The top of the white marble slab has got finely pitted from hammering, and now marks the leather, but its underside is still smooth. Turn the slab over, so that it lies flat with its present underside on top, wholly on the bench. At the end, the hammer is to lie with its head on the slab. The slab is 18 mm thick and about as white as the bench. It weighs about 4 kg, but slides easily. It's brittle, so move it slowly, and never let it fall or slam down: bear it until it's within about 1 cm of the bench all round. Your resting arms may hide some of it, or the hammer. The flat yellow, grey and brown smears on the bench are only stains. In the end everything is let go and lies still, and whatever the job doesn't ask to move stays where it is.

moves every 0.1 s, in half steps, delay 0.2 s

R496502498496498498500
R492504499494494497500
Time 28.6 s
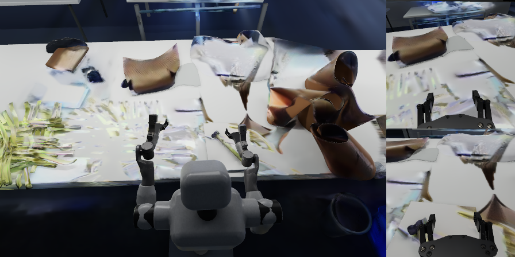C557 R561791435484528595599500516072e577786293 L448763434512528595599500487072e437786304

R484500498489488493500
R479504496483484492500
R473502497479480488500
R472504497476478487500
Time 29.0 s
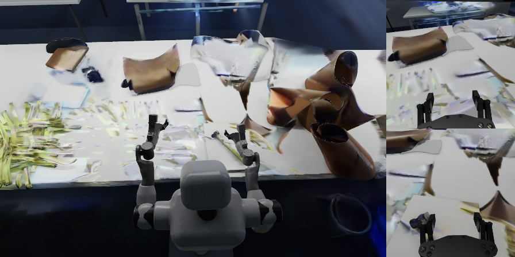C557 R558794434479538590597498523072e581785297 L448763434512528595599500487072e437786304

R472500497476478487494
R472504497474478487494
R472504497474478487494
R472504499476478487500
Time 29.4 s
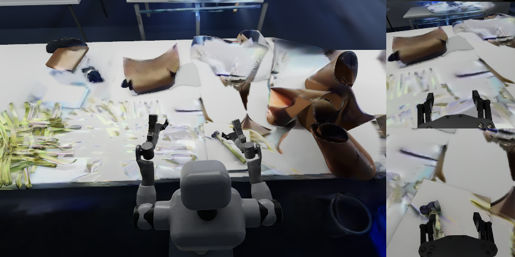C557 R553797432470557577592496539067e588781306 L448763434512528595599500487072e437786304

R472504497476478487500
R473506497474476487500
R474508499474478487495
R480508500478482486495
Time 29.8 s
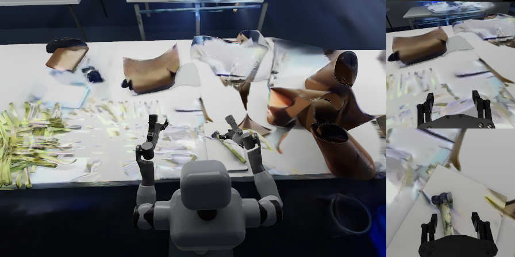C557 R546799430464573558584498555065e595773319 L448763434512528595599500487072e437786304

R484504502487486491500
R494508503493492495500
R498514500
R496516498496498498500
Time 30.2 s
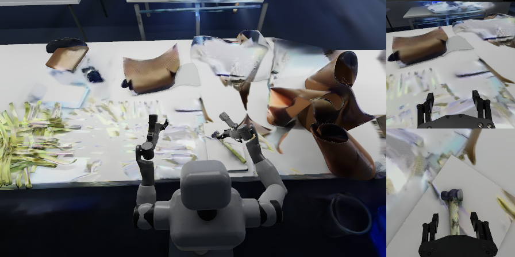C557 R543801430464581546578499563061e599766329 L448763434512528595599500487072e437786304

R496516498e507488509
R494514501496496498500e507486509
R502514502498496496500
R498506502
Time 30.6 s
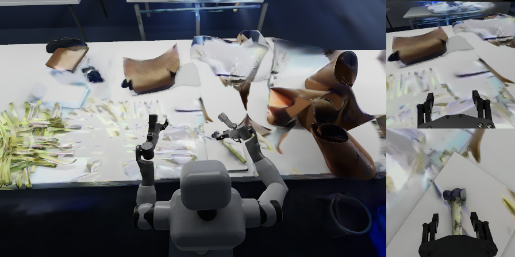C557 R542804430464582543577500564061e599764330 L448763434512528595599500487072e437786304

R498502500
hold
hold
hold
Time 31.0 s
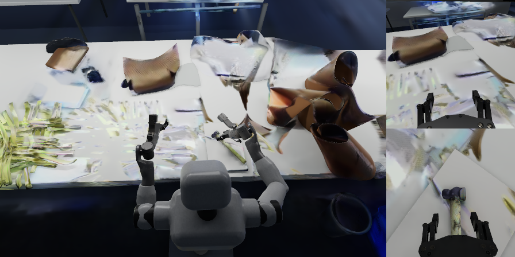C557 R542805430464583543576500565061e599764330 L448763434512528595599500487072e437786304

R500520502
R504542504
R506558499
R504558496
R500544496
R500532496
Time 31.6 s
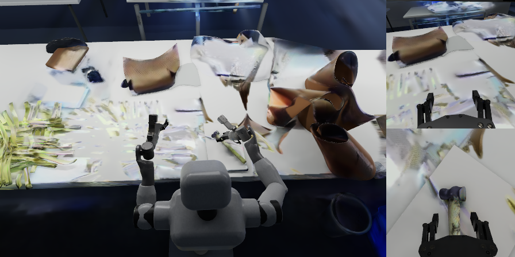C557 R543813431463582543576500565061e598765330 L448763434512528595599500487072e437786304

R502516498498500498460
R502510498498500498460
R500502498500500500460
R500500500500500500471
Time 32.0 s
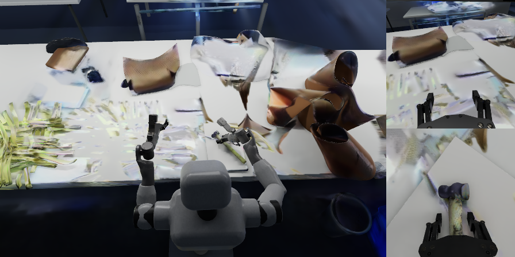C557 R543817431464583542576500565029e597766329 L448763434512528595599500487072e437786304

R500500500500500500476
R500500500500500500476
R500500500500500500476
R500484500
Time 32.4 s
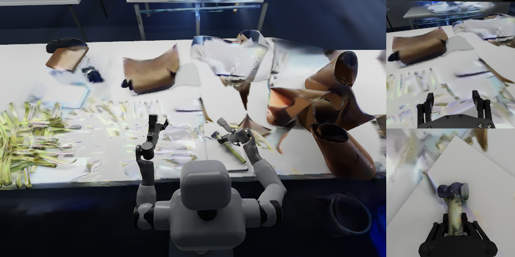C557 R543817430464583542576500565024e598766329 L448763434512528595599500487072e437786304

R500466500
R498446502
R499434506
R499454506
R501478508
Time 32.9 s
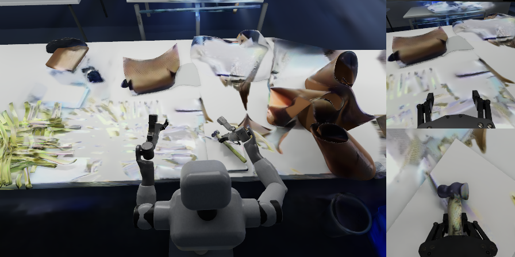C557 R543810429464584541576501565024e599765330 L448763434512528595599500487072e437786304

R500494504
R500494504
R500492504
R500492502
R500494502
hold
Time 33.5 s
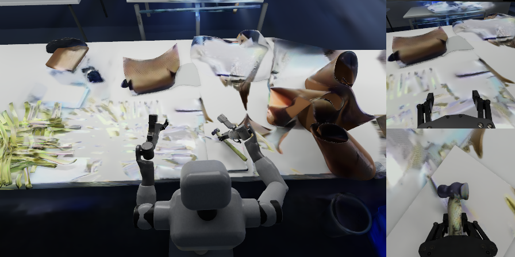C557 R543808430464583542576500565024e599764331 L448763434512528595599500487072e437786304

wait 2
R480500498500502500490
R459500497500504500490
R434502489500504502490
R428504486500506502490
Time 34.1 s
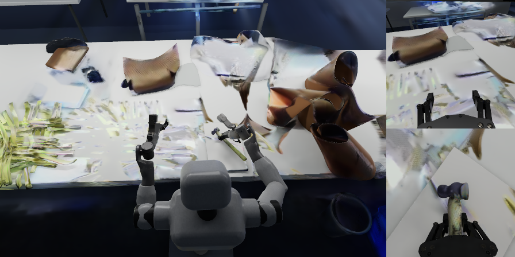C557 R540807430465583543577500564024e598764332 L448763434512528595599500487072e437786304

R430506486
R435504491501504494490
R428502490502504496490
R422502487500504498490
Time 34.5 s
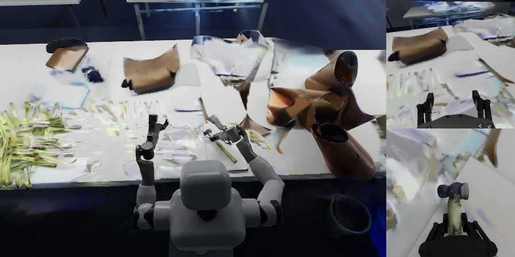C557 R526808429466583545580500560024e594764335 L448763434512528595599500487072e437786304

R451502491
R451502493
R443504494500504500490
R420504485500504500490
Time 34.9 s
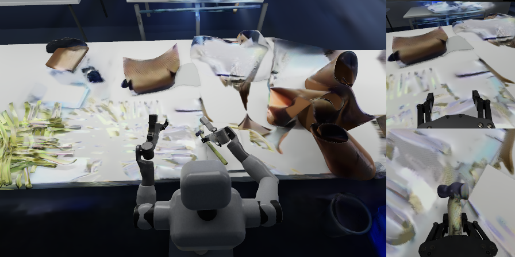C557 R515808427468583546582499557024e587764338 L448763434512528595599500487072e437786304

R450506487
R448508488498502500490
R441508491500506500490e457502509
R420506483498504502490e447500512
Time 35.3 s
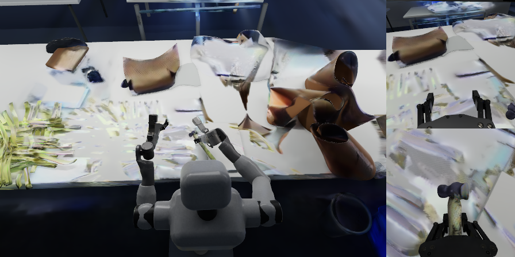C557 R504808426470583547584499555024e578766339 L448763434512528595599500487072e437786304

R455504491
R451502493500502498490
R441504493500506498490
R418500485500504502490e447486516
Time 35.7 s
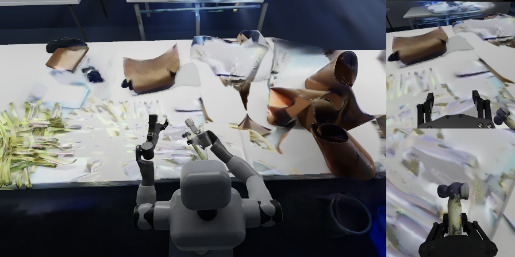C557 R493809425472583548585499552024e570766341 L448763434512528595599500487072e437786304

R451504489e480480520
R473522497502502496490
R478536500
R471540491e487486513
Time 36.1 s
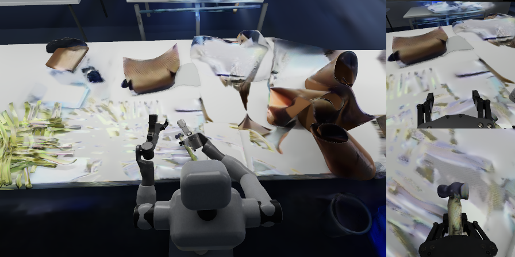C557 R481809423472582549587501549024e563764343 L448763434512528595599500487072e437786304

R483524494e502480518
R498518502
R504524504
R502528498
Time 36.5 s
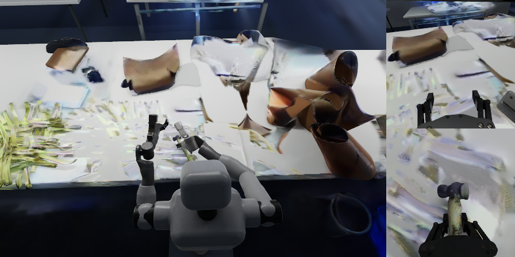C557 R477815422472583549587501549024e562762345 L448763434512528595599500487072e437786304

R502524498e507488509
R502522496e507486511
R504510502
R502510502
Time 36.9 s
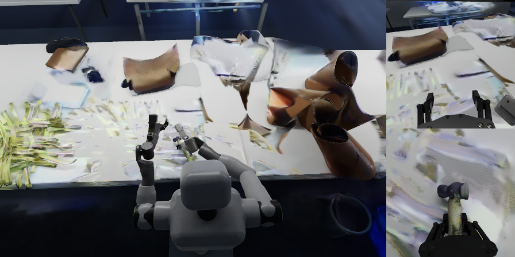C557 R477819422472583548587501549024e563761346 L448763434512528595599500487072e437786304

R502516500
R502518498
R500512496
R500508496e500494504
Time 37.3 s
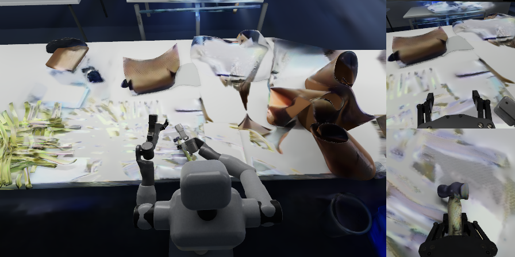C557 R477821423472583549587500549024e563760347 L448763434512528595599500487072e437786304

R500506496e501494506
hold
hold
hold
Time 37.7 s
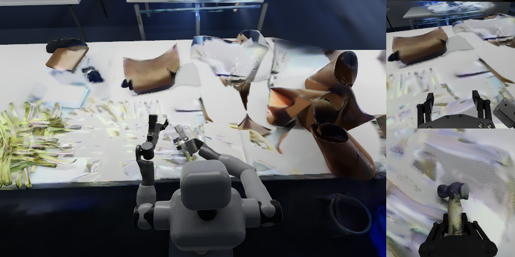C557 R477822422472583549587501549024e563760347 L448763434512528595599500487072e437786304

hold
R500502500500500498536
R500500500500502500536
R500502498500500500531
R500504496498500500511
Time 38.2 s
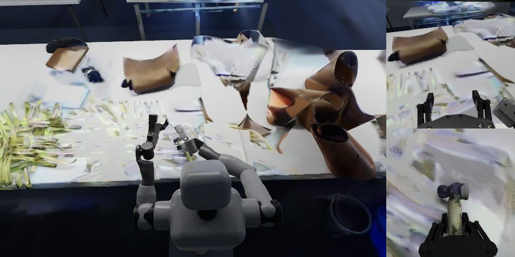C557 R477821423473583549587500549048e563760347 L448763434512528595599500487072e437786304

R502504498
R502504498
hold
hold
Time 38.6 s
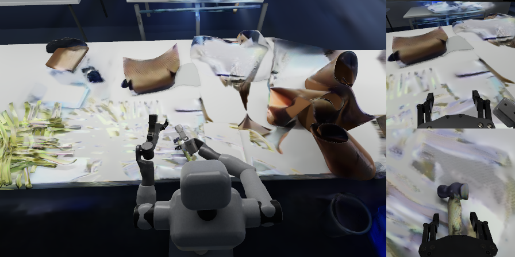C557 R477822422473583549587500549059e563760347 L448763434512528595599500487072e437786304

R500482500
R500462500
R505432509
R512412519504500502500
R529434539506500503500
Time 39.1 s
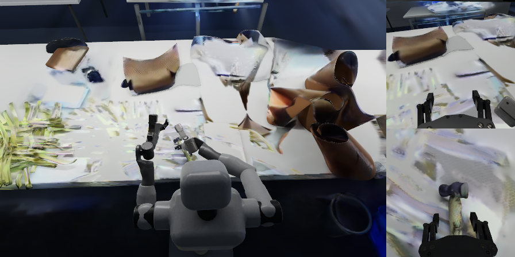C557 R478816421473584547587500549059e565758348 L448763434512528595599500487072e437786304

R542466550506498503500e541462524
R552486552e541460524
R555492556506500499505
R553502556506498501505
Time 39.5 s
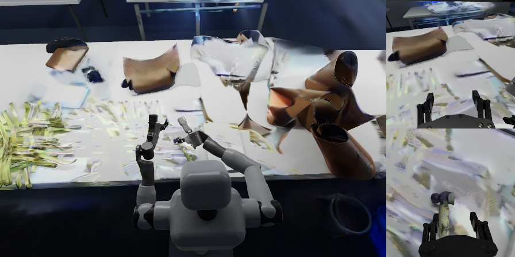C557 R485807429471582550587501550059e570754351 L448763434512528595599500487072e437786304

R556508554
R554508554504500500500
R553506556506500501500
R556506554
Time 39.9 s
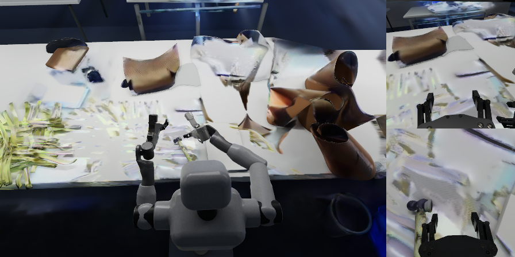C557 R494808440468580552586501551063e575749353 L448763434512528595599500487072e437786304

R556506554504500500505
R555504556506500501505
R556506554
R554508552504500500500
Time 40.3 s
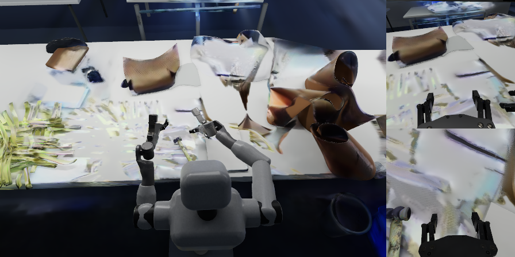C557 R504810450467577554586501552067e578745355 L448763434512528595599500487072e437786304

R548504549
R541504540504500500500
R532500533
R520502520
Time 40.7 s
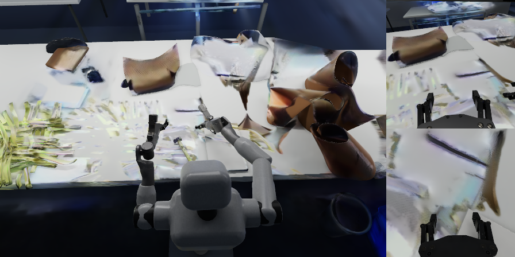C557 R513811459466576556585500552068e577742356 L448763434512528595599500487072e437786304

R516498518502498500500
R514500517
R518500518
R512498515502500500500
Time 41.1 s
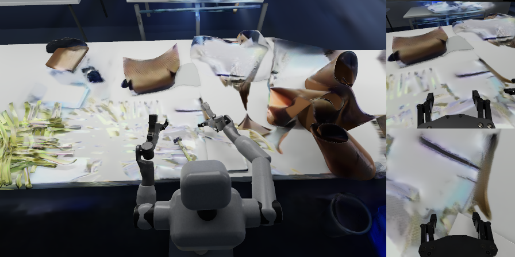C557 R517812463465575556585500553068e576741357 L448763434512528595599500487072e437786304

R510498513
R512500513
R512498513
R509498511502500500500
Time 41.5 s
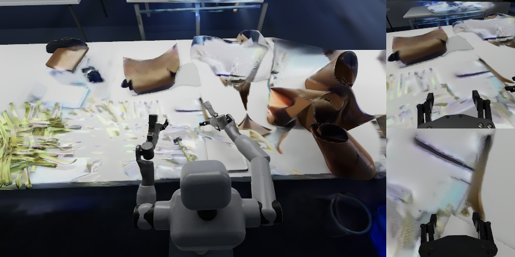C557 R519813465465575556585500552068e575740357 L448763434512528595599500487072e437786304

R505498508
hold
hold
hold
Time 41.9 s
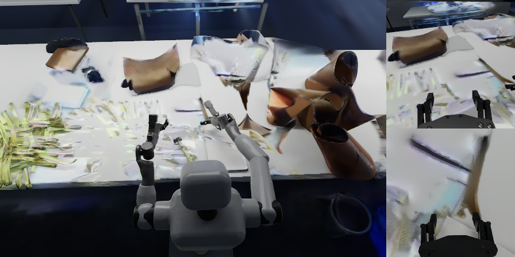C557 R520812466465575557585500552068e573740358 L448763434512528595599500487072e437786304

hold
R502514500
R502534500
R502546496
R501546494
R505534493
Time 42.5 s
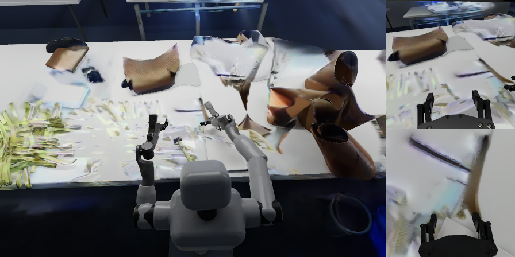C557 R520817467465574557585500553068e571741357 L448763434512528595599500487072e437786304

R509526491
R513516490
R515512490
R515510492498504500500
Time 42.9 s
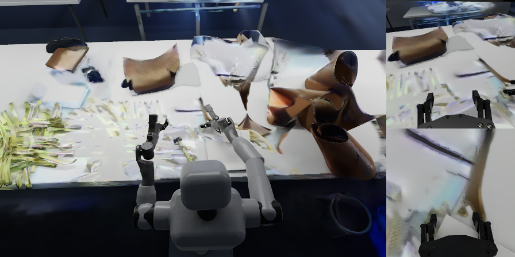C557 R521821466465574557585500553068e569743357 L448763434512528595599500487072e437786304

R515510492
R519510492
R525512491498504498500
R537512492496508496500
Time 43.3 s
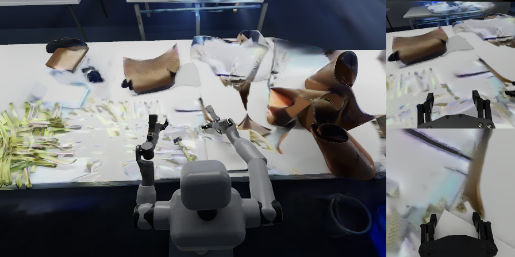C557 R522822464464574557585501552068e573744356 L448763434512528595599500487072e437786304

R547512489495508494500
R551512488495508494500
R553514486494510497500
R553514486494510497500
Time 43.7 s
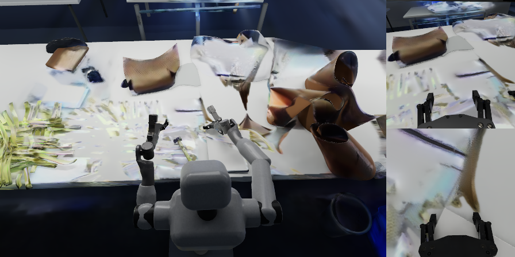C557 R527821463467575558587500549069e578744355 L448763434512528595599500487072e437786304

R555514484493510495500
R555516484493510495500
R555516484494510497500
R554516482492510497500
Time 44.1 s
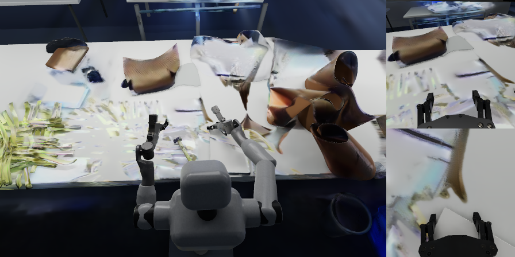C557 R534821462471577557590500544070e584744354 L448763434512528595599500487072e437786304

R556516482491512495500
R556516482491512495500
R554516480493510495500
R556516480493510495500e524514481
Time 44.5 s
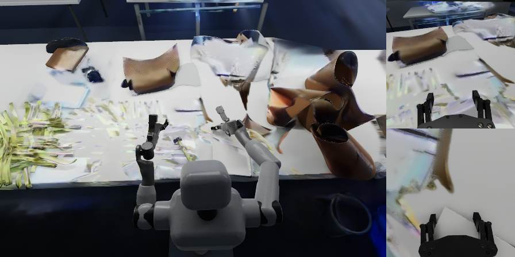C557 R542821460476579556592501539070e589745352 L448763434512528595599500487072e437786304

R554516480491512495500e522514483
R552516482492512497500
R552516480492510497500
R554516480492512497500
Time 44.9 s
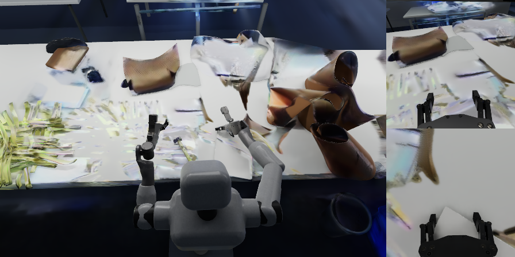C557 R550821457480581555595501533070e593746349 L448763434512528595599500487072e437786304

R554514480491512495500
R552514480493510495500
R554514482494510497500
R554514482494512497500
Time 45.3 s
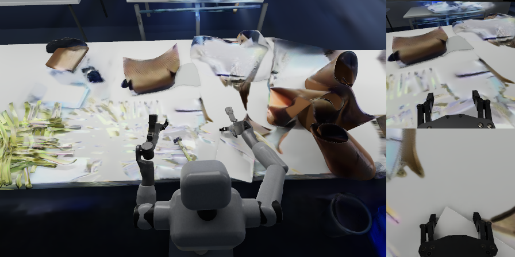C557 R557822455485583554596501527070e597746347 L448763434512528595599500487072e437786304

R554512482496512496500
R541512485498508496500
R537512488498508496500
R535510488498508498500
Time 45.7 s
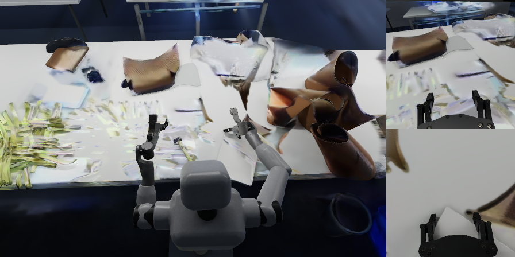C557 R564822453488584553598501521070e600746345 L448763434512528595599500487072e437786304

R537510488498508498500
R533510490498506496500
R531508490498506496500
R531508490498506496500
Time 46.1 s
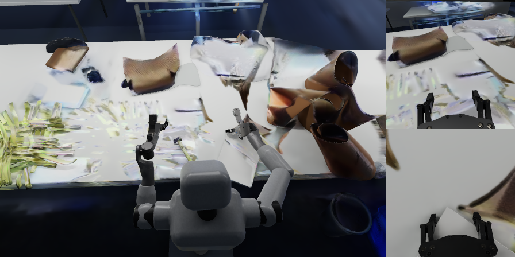C557 R567822452489584553598501518070e602747343 L448763434512528595599500487072e437786304

R533508490498506496500
R531508492498506498500
R527508493498506498500
R523508493
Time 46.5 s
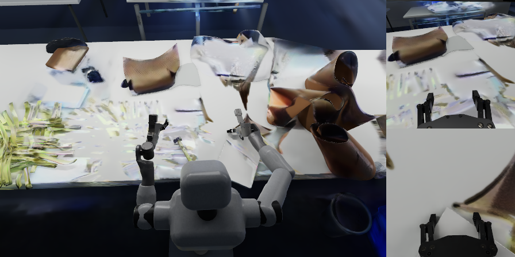C557 R570822451491584553599501515070e603747343 L448763434512528595599500487072e437786304

R519508494
R517508494
R518508496
R518508496
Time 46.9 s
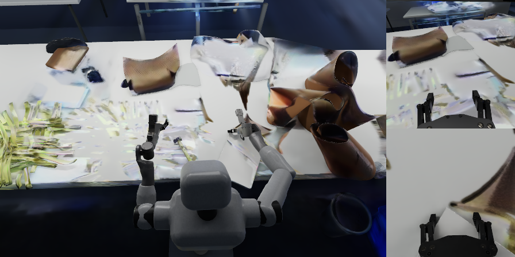C557 R571822451491584553599502514070e604747342 L448763434512528595599500487072e437786304

R516508496
R514508496
R514508496
R514508496
R514508496
R514508496
R514508496
R514508496
R514508496
R514508496
R514508496
R508488499
R504468504
R494432505502502502500
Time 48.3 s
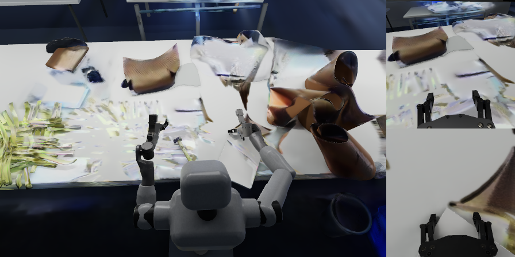C557 R572822450492585553599501513070e604747342 L448763434512528595599500487072e437786304

R481402506507504509500
R479426476514510519500
R486460447517516526500
R494498446508510517500
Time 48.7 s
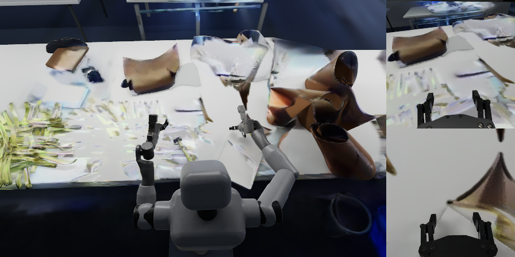C557 R571808450491582557600505508069e609746338 L448763434512528595599500487072e437786304

R492498449510508517500
R489490439515514524500
R496498448508510517500
R492498447508510519500
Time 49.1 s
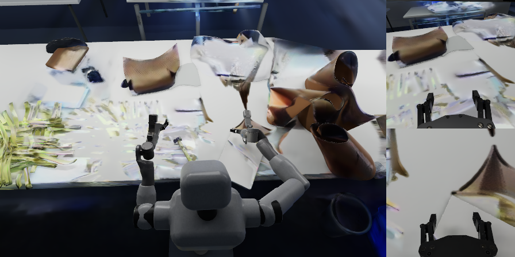C557 R572807438486575565598520498069e618748325 L448763434512528595599500487072e437786304

R491488439515514524500
R492500447510508517500e524502441
R490500445508510519500e520500443
R493490438513516527500
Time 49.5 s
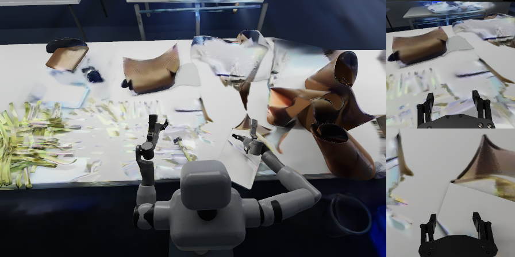C557 R572807427484568571595531492069e626747313 L448763434512528595599500487072e437786304

R494498446508510517500
R492500445510508517495
R491490439515514524495
R494502444508510517500
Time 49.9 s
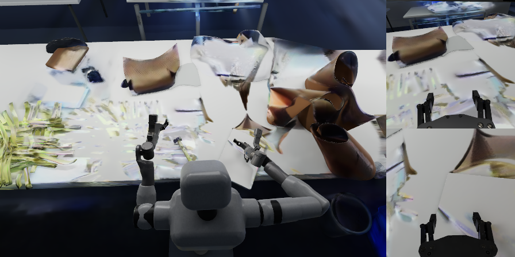C557 R572805418482559579588545487067e630744302 L448763434512528595599500487072e437786304

R494500444508510517500
R495490438515514524500
R492500447508510519500
R494502444506510517500
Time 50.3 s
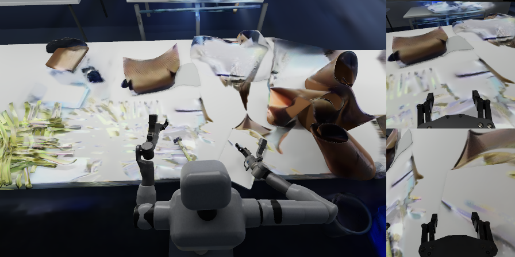C557 R573804407483548586579559483064e633739295 L448763434512528595599500487072e437786304

R495492436513514525500
R494500446508510517500
R493506442506510517494
R495492436515516524494
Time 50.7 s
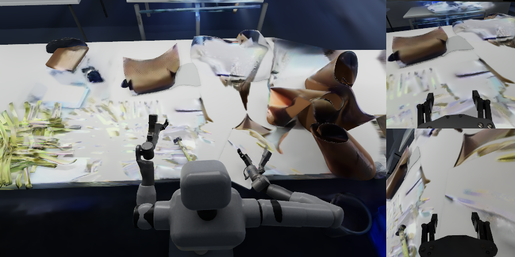C557 R573804396485541590570569480064e634735290 L448763434512528595599500487072e437786304

R494502446508512519500e497508470
R494504444506510519500
R499490438513516525500
R498500448508512517500
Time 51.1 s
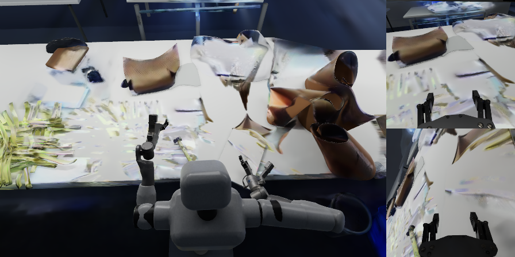C557 R574802386488531594558580481059e634736286 L448763434512528595599500487072e437786304

R496502448508512519500
R501492437513516525500
R500500450508512517500e479524436
R502500449508514517495e469526421
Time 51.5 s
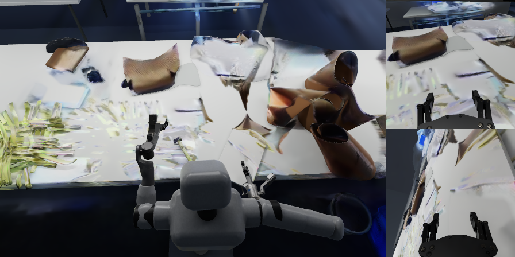C557 R574801374494521597543589483059e631739278 L448763434512528595599500487072e437786304

R509494437513520525495
R506500449508514519500
R507500451508514517500
R505492441515518523500e441514408
